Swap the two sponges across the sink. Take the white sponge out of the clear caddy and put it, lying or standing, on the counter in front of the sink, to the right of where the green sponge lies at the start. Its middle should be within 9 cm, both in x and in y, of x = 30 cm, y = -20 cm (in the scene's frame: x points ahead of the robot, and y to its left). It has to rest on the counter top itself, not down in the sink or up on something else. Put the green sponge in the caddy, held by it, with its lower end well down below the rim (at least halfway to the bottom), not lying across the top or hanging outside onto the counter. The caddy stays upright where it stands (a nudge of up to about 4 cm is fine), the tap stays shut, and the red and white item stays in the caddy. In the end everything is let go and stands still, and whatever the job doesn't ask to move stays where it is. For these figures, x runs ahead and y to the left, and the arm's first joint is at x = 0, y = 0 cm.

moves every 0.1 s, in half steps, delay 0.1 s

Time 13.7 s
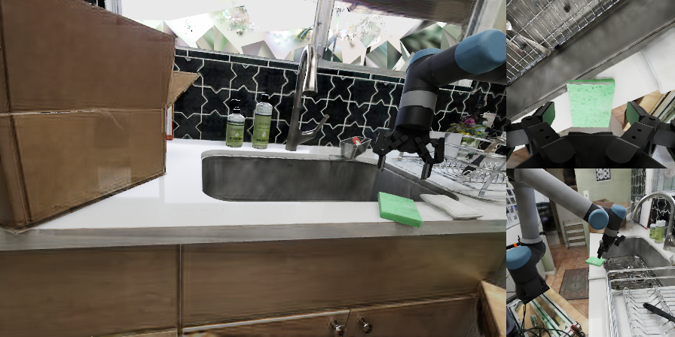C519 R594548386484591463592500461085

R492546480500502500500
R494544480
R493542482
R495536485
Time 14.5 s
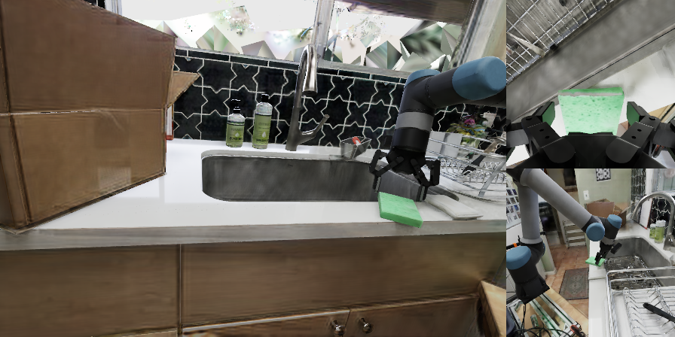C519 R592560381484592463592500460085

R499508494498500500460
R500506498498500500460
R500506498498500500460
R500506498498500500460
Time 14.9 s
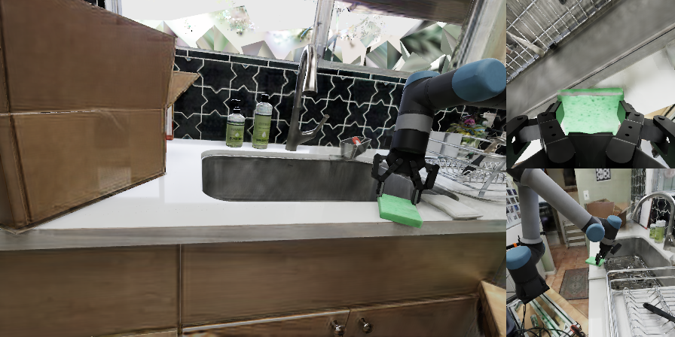C519 R592560380484592463592500460062

R500504498500500500460
R502504498500500500460
R502504498
hold
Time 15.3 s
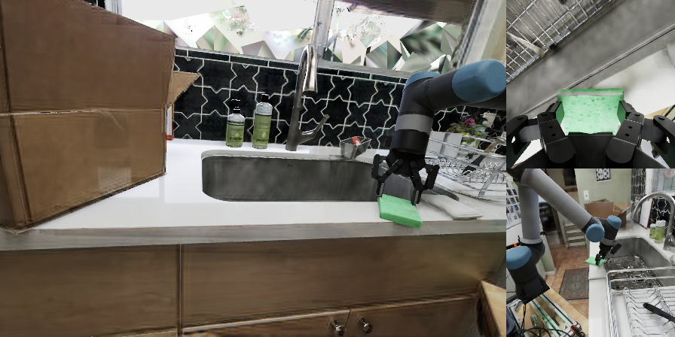C519 R592561380484592463592500460062

hold
R500484498500498500490
R502466498502496500490
R505436515505486503490
R510422533511478504490
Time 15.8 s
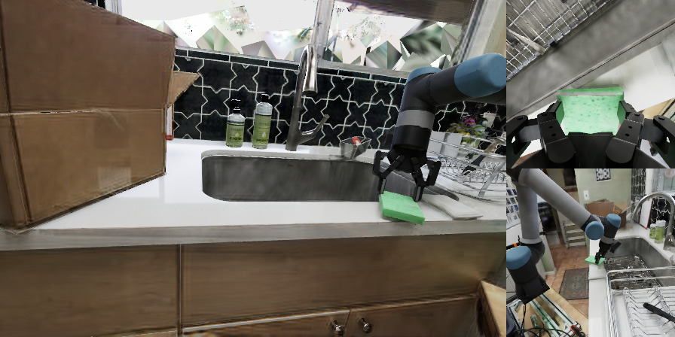C519 R592556380484592463593501463062

R515428566518470504490
R521446584520466504490
R524464601522462504490
R526468601521462506490
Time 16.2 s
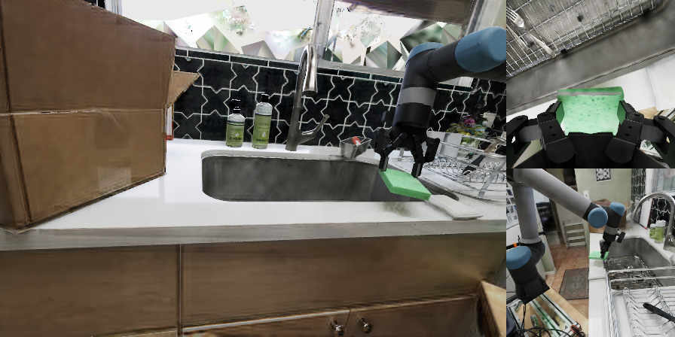C519 R595545391488595470598506480062

R526472601522462504490
R526472601522462504490
R526474601522462504490
R526474601521462506490
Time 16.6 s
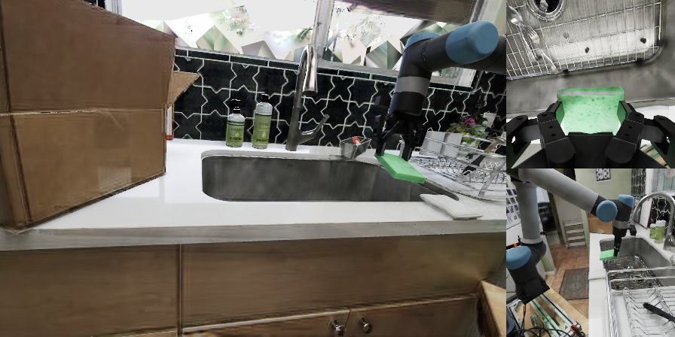C519 R599539411491598482599511508062

R526472601520462504490
R526472601520462504490
R526472601522462504490
R526474601521462506490
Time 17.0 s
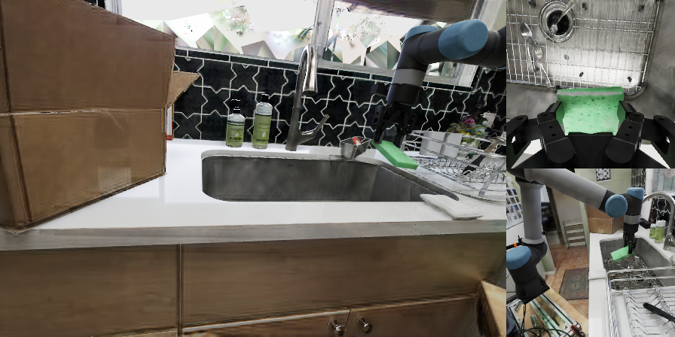C519 R603535426491599491595511530062

R526474601522462504490
R526474601520464504490
R526474601522464504490
R524474601521462506490
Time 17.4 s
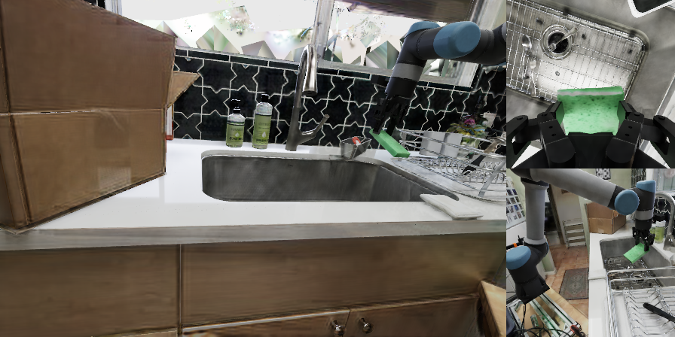C519 R607530444489599501585509553062

R523474597519464506490
R522476590518466504490
R521480578516472503490
R517484567514476503490
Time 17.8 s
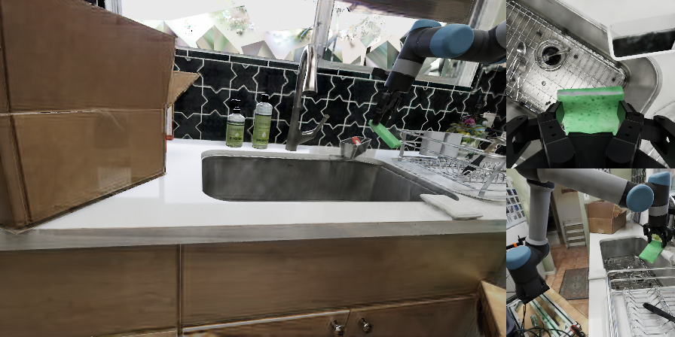C519 R611525460484598510571504571062

R514488550510482502490
R510492539508486502490
R508498522504492501490
R506500511
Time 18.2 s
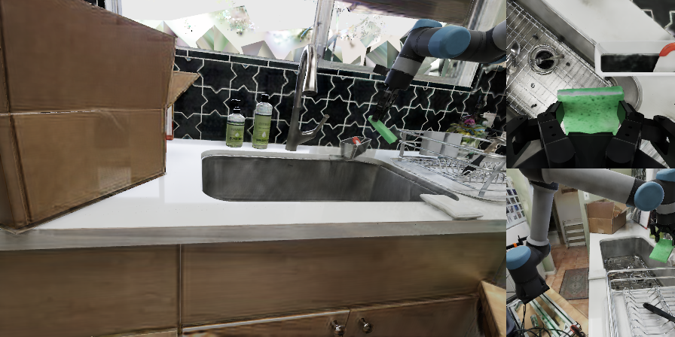C519 R613522468481597514562500578062

R505502505
R503502505
R503502505
R504502503
R504502503
hold
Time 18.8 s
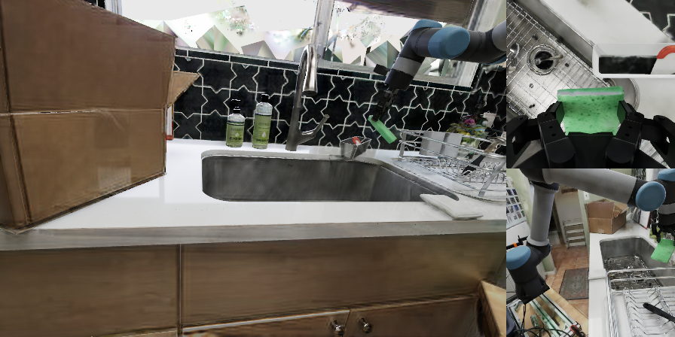C519 R613522469481597515561500579062

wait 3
R494500519503500505490
R486498540505502507490
R474496574510502512490
R469494592511502515490
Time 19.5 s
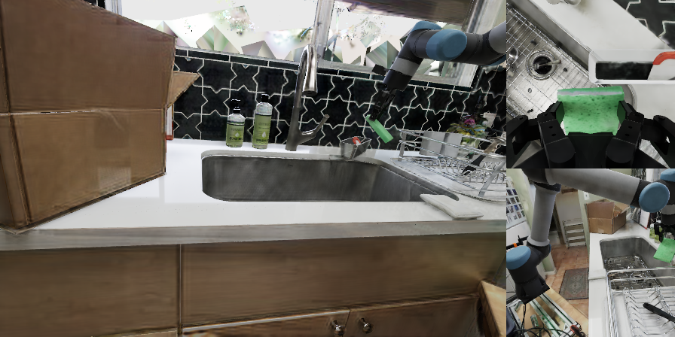C519 R612522474478596517562500579062

R464494605515500517490
R463494603514500519490
R465498599515500517490
R468502594513500517490
